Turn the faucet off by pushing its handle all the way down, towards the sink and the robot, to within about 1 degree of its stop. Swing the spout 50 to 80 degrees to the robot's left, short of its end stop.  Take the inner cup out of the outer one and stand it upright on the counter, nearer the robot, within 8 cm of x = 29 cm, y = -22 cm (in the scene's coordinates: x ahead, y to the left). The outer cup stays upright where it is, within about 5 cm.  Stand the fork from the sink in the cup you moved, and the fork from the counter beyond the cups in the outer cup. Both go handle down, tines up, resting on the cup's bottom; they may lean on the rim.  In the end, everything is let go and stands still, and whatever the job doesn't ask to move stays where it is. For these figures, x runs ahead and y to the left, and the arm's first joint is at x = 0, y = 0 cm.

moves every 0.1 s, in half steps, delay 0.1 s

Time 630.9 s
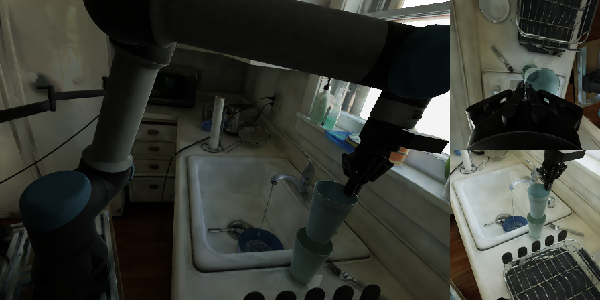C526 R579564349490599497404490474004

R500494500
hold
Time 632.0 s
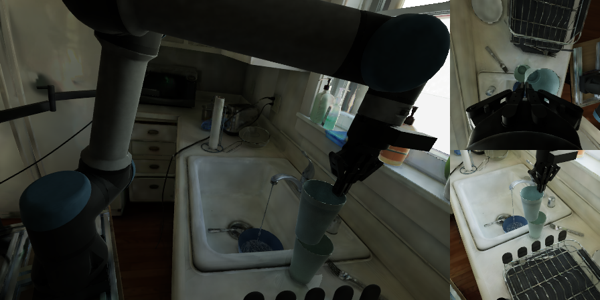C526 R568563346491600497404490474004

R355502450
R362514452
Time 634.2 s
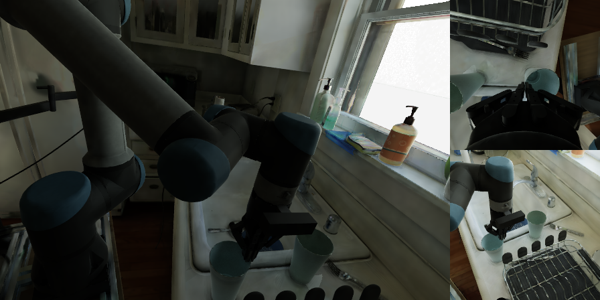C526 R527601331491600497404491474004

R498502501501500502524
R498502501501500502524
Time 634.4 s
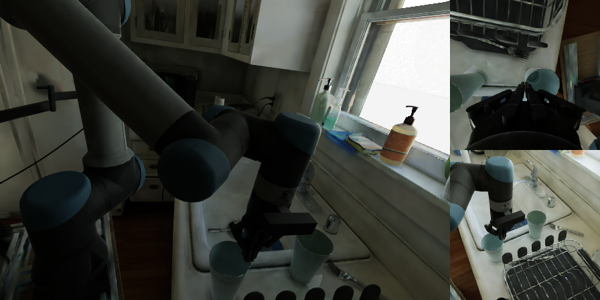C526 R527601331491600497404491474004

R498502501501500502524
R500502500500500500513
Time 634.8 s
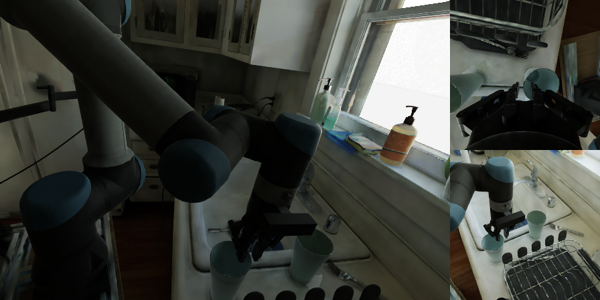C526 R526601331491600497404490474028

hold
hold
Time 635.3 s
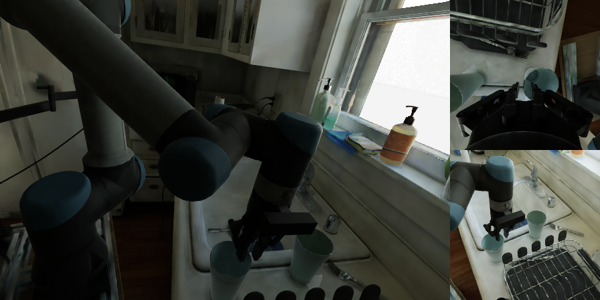C526 R526599331490599497404490474028

R574444523487484491500
R620464536479474486500
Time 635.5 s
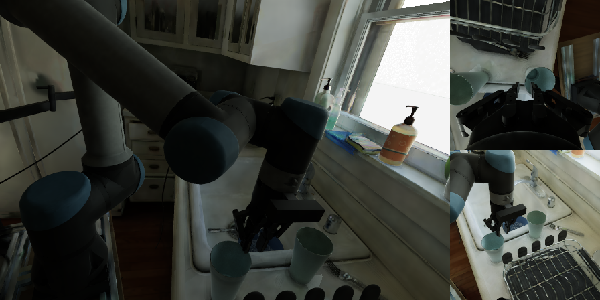C526 R530593333492600495405491471028

R639480543474472483500
R651490550471470482500
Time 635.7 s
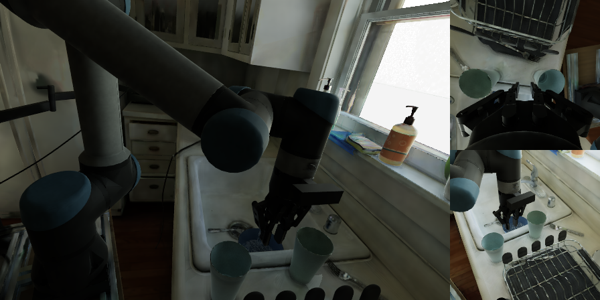C526 R541590336497599487407493464028

R651490550472470484500
R650494546472468484500
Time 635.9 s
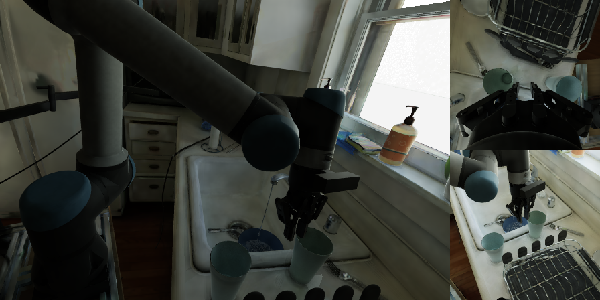C526 R555590340504598478410494456028

R651498543471466482500
R652508537469464480500
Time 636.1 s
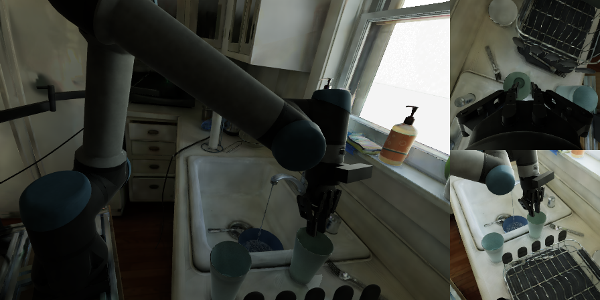C526 R569589344512595470415494447028

R654516532468462478500
R637542523469464480500
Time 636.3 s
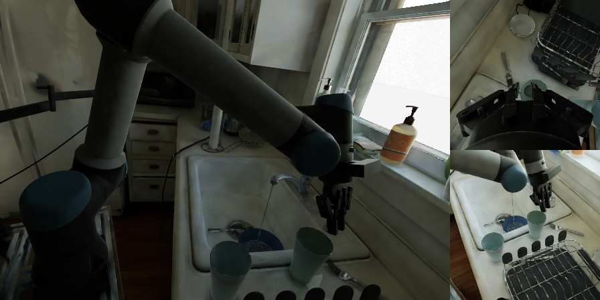C526 R583590348522590463421494439028

R619562518474468483500
R575588506483480491500
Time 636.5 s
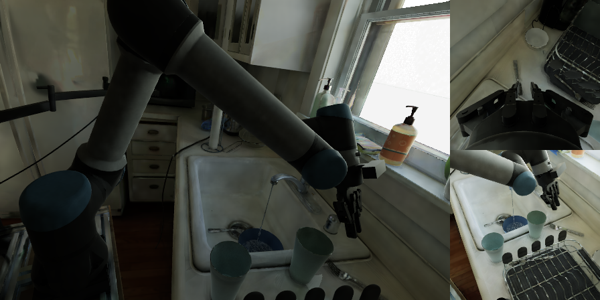C526 R595594350532585458428492431028

R551602501490488495500
R522590495497496497500
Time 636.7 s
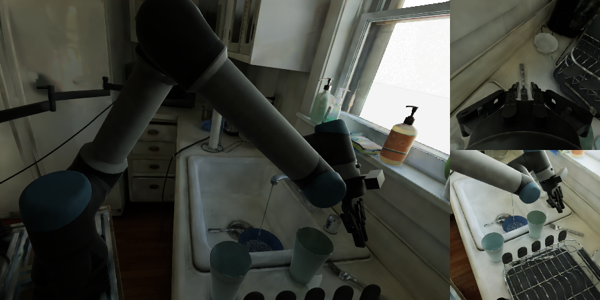C526 R603605350537581455433490427028

R511570496
R501534498
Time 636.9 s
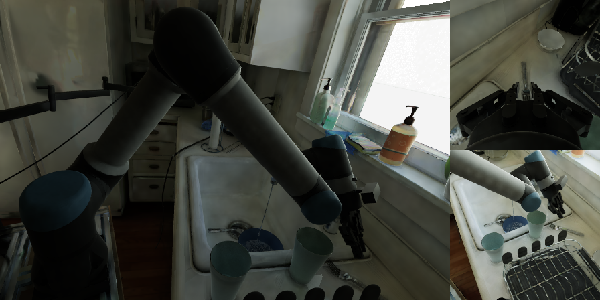C526 R604611350538581455433490426028

R500514500
hold
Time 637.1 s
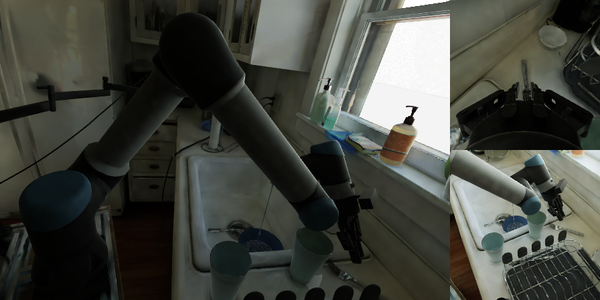C526 R604614349539581455433491426028

hold
R504518493
R509536487
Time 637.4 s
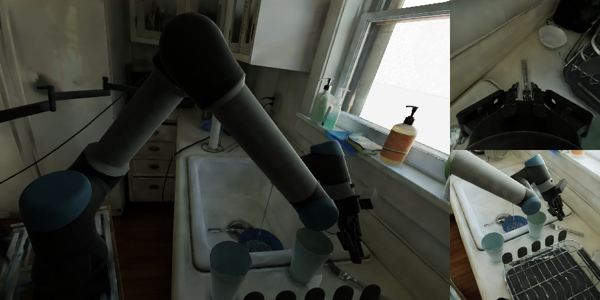C526 R604614349538581455433491426028

R513556479
R514562477
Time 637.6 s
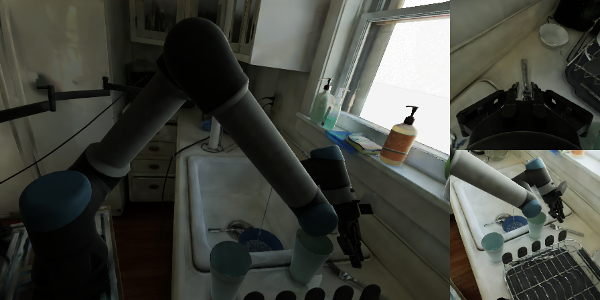C526 R605618348538581455433491426028

R513550481
R510534486
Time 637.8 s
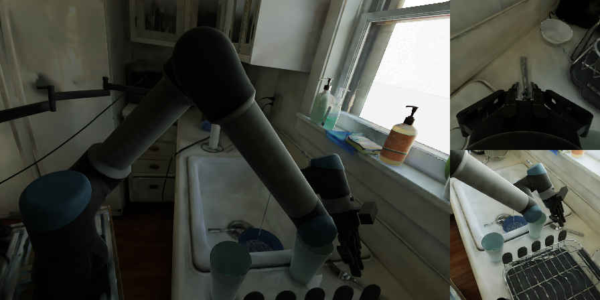C526 R606623346538581455433490426028

R508518491
R506516492
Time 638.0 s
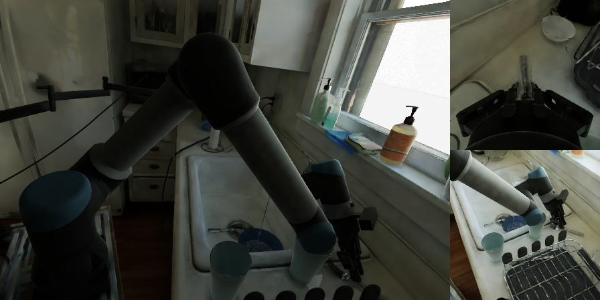C526 R607626345538581455433490426028

R505508496
R503504497
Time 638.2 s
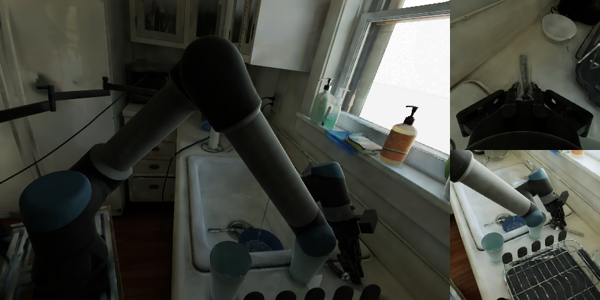C526 R607627344538581455433490426028

hold
hold
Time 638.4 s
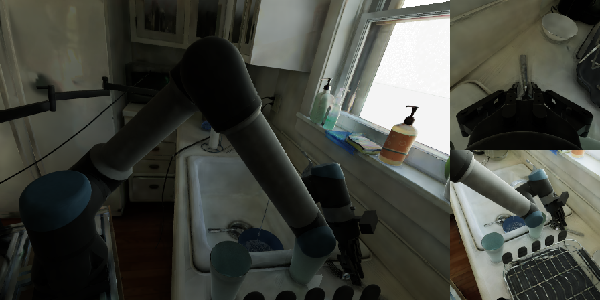C526 R607628344538581455433490426028

hold
R502500499500500500472
R502500499500500500472
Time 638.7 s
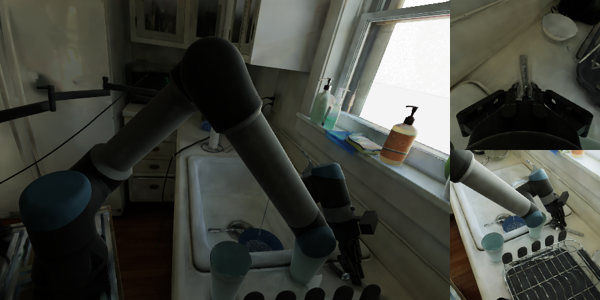C526 R607628344538581455433490426027

R500500500500500500473
R500500500500500500487
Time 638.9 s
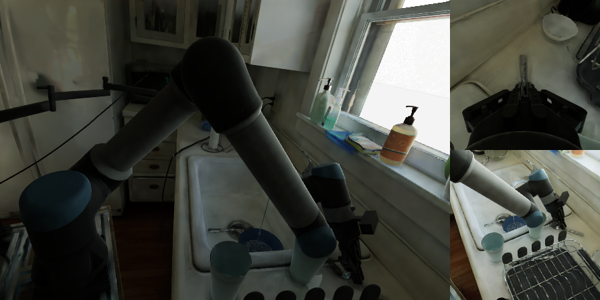C526 R607628344538581455433491426013

R500500500500500500487
R500500500500500500487
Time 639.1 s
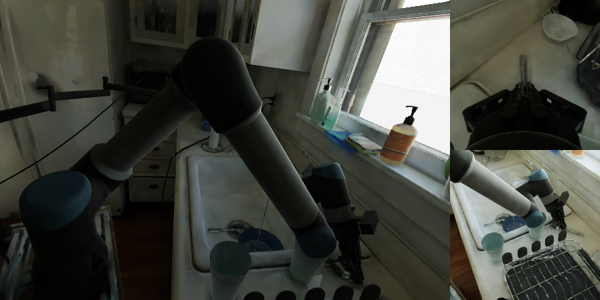C526 R607628344538581455433491426013

R501474502
R502448506
R491402513506494513490
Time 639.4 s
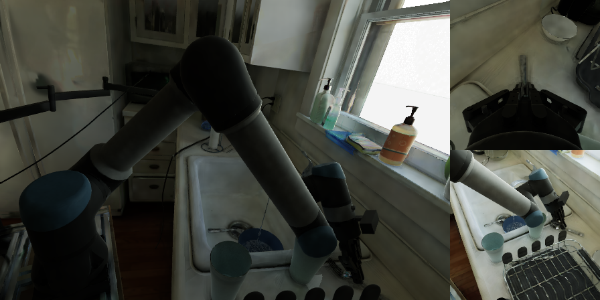C526 R607626344538581455433490426013

R481374519511488524490
R465348523517480536490
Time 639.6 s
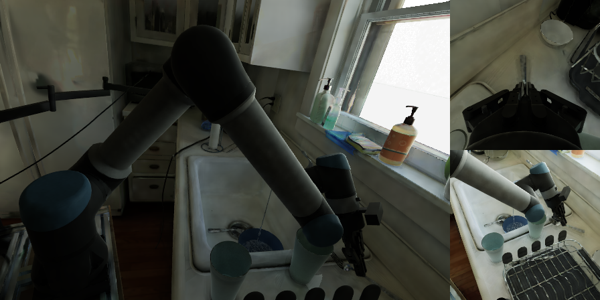C526 R606618345535584458436488424013

R459346523522478544490
R455344522523476549490
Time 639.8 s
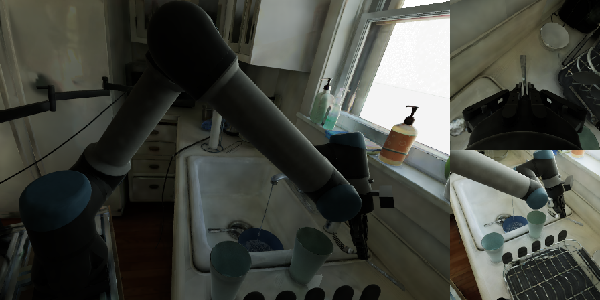C526 R603605348526590465442485420013

R452346521523476549490
R440366514526474551490
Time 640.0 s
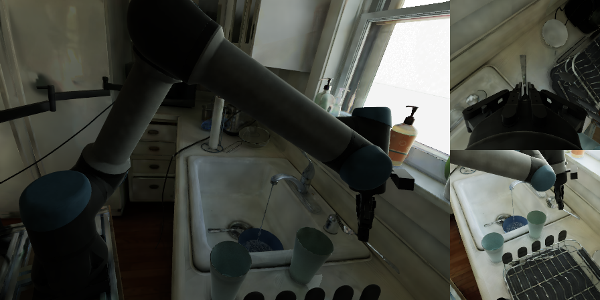C526 R599591350513596473451483414013

R429386507527472554490
R408418495529470560490
